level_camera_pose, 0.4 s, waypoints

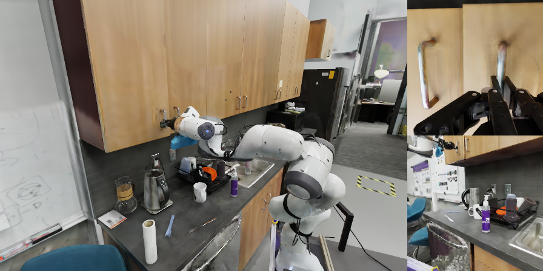R -194 226 970, -61 8 79, -79 0 -61, 11. Camera 951, 0 30 95, 100 0 0
R451557492439508579421500439011

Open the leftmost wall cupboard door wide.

R463556474446508584416500445000
